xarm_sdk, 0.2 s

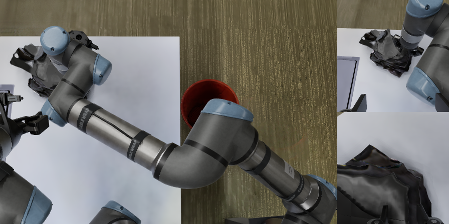R 605 323 90, 5 8 -100, -53 -84 -9, 40. L 378 366 435, 51 1 -86, -2 -100 -2, 88. Camera 150 40 1248, 25 -2 -97, -8 -100 0
right.set_servo_cartesian([605.0, 323.3, 90.1, -174.7, -0.2, -32.1])
right.set_gripper_position(387)
left.set_servo_cartesian([378.0, 366.0, 434.9, -178.5, -30.6, -1.7])
left.set_gripper_position(850)

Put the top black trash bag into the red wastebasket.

right.set_servo_cartesian([605.3, 323.2, 87.7, -174.9, -0.4, -32.2])
right.set_gripper_position(342)
